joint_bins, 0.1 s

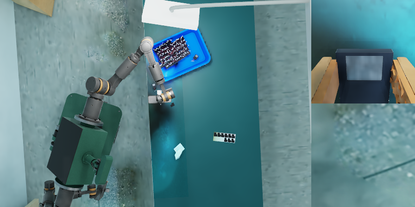R joints 117 -89 73 77 -9 -50 -159, 306 -417 -416, 16 0 -99, 0 -100 0, 72. L joints -80 31 44 -117 80 -70 19, 514 429 57, 0 -1 -100, 93 36 0, 24. Base. Camera 510 451 1976, -1 -3 -100, 95 31 -2

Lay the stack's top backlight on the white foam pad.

128 128 128 128 128 128 128 255 133 146 124 142 119 132 144 73 128 128 128
